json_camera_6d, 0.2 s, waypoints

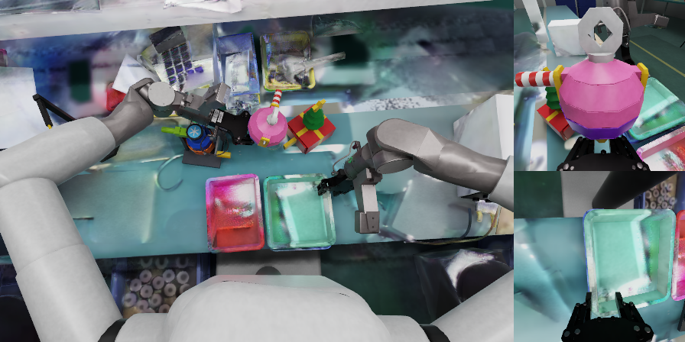R 196 57 757, -20 39 90, -98 -5 -20, 37. L 11 -93 733, 91 33 26, -27 93 -25, 20. Camera 855, -4 -27 -96
{"right": {"position": [0.196, 0.057, 0.757], "rotation": [0.031, 0.919, -0.393, -0.979, -0.052, -0.198], "gripper": 0.037}, "left": {"position": [0.011, -0.093, 0.733], "rotation": [0.321, -0.162, -0.933, -0.266, 0.930, -0.252], "gripper": 0.020}}

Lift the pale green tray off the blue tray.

{"right": {"position": [0.196, 0.057, 0.757], "rotation": [0.030, 0.919, -0.393, -0.979, -0.053, -0.199], "gripper": 0.036}, "left": {"position": [0.013, -0.096, 0.729], "rotation": [0.312, -0.162, -0.936, -0.263, 0.932, -0.249], "gripper": 0.000}}
